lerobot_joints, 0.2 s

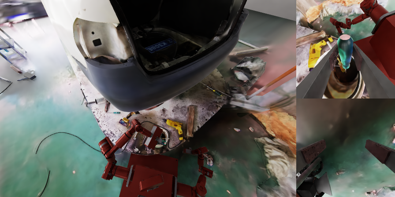R joints 140 -59 -101 -102 50 140 25, 376 -400 -307, 2 2 -100, 2 -100 -2, 94. L joints -76 94 55 -60 -31 -83 -106, 339 -41 202, -4 -68 -73, -94 28 -20, 29. Torso joints 0. Base. Head 28 24. Camera 177 53 1093, 53 12 -84, 22 -98 -1
{"right_j1.pos": 139.8, "right_j2.pos": -59.1, "right_j3.pos": -101.0, "right_j4.pos": -101.5, "right_j5.pos": 50.4, "right_j6.pos": 139.9, "right_j7.pos": 25.0, "right_grip.pos": 100, "left_j1.pos": -75.9, "left_j2.pos": 94.0, "left_j3.pos": 54.9, "left_j4.pos": -59.6, "left_j5.pos": -31.3, "left_j6.pos": -83.4, "left_j7.pos": -106.2, "left_grip.pos": 30, "t1.pos": 0.1, "forward.pos": 0.0, "left.pos": 0.0, "turn_left.pos": 0.0, "pan.pos": 27.9, "tilt.pos": 24.0}

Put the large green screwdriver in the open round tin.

{"right_j1.pos": 139.8, "right_j2.pos": -59.1, "right_j3.pos": -101.0, "right_j4.pos": -101.5, "right_j5.pos": 50.4, "right_j6.pos": 139.9, "right_j7.pos": 25.0, "right_grip.pos": 100, "left_j1.pos": -75.0, "left_j2.pos": 93.5, "left_j3.pos": 54.9, "left_j4.pos": -60.9, "left_j5.pos": -31.7, "left_j6.pos": -82.5, "left_j7.pos": -106.2, "left_grip.pos": 0, "t1.pos": 0.1, "forward.pos": 0.0, "left.pos": 0.0, "turn_left.pos": 0.0, "pan.pos": 27.8, "tilt.pos": 23.9}
